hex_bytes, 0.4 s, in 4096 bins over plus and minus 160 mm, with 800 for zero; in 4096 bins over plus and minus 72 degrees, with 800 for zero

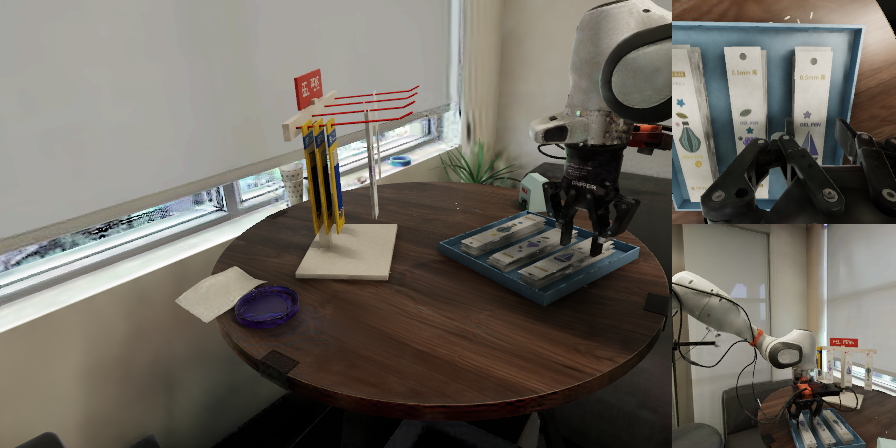R 360 344 638, 0 100 0, 51 0 -86, 47. Camera 386, -4 39 92, 100 9 0

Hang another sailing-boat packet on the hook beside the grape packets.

8017FE7FD80080080077D
